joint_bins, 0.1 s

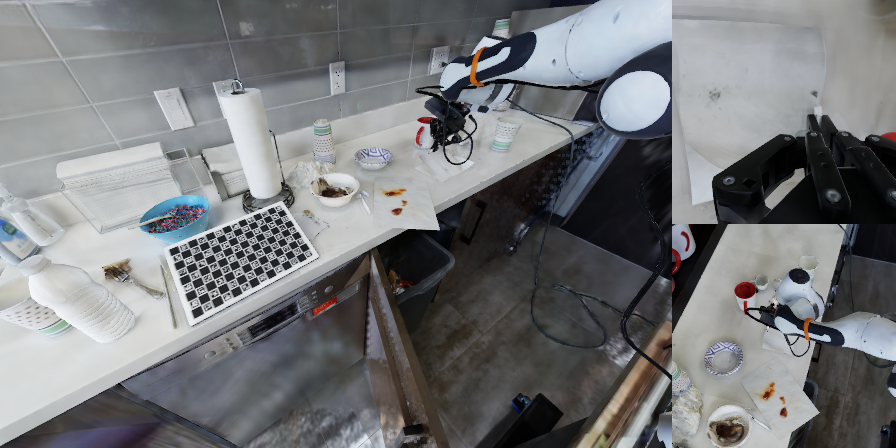R joints -13 55 -14 -59 26 129 54, 804 -283 63, 32 3 -95, 95 3 32, 9. Camera 243 468 451, 67 -37 -65, -52 -85 -5

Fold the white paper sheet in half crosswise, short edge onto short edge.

128 129 128 129 128 128 128 1
